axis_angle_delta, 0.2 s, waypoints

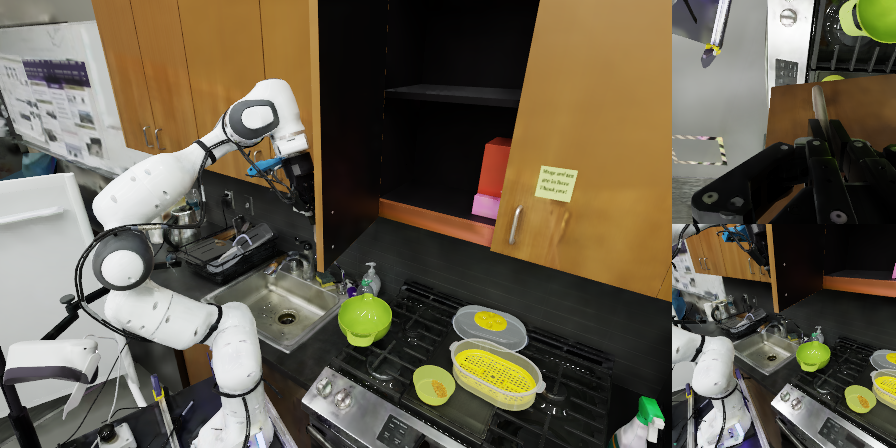R 251 19 753, 11 -35 -93, 94 33 -1, 11. Camera -210 -722 1145, 52 74 -42, 82 -58 0

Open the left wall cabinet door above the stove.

position: -0.4 1.1 0.2; rotation: -0.31 -0.46 -0.83 1.8; gripper: 0.0
